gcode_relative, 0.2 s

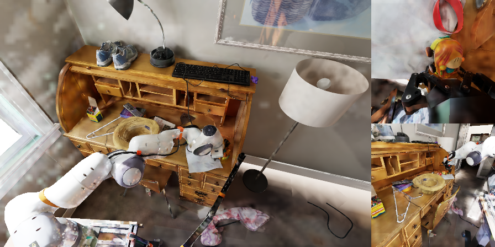R 518 -717 40, 18 -35 -92, 67 -65 37, 83. Camera -104 -503 1028, 66 3 -75, 5 -100 0

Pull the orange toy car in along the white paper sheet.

G91 G1 X0.8 Y0.0 Z0.1 A-0.2 B0.1 C0.2 S64.7
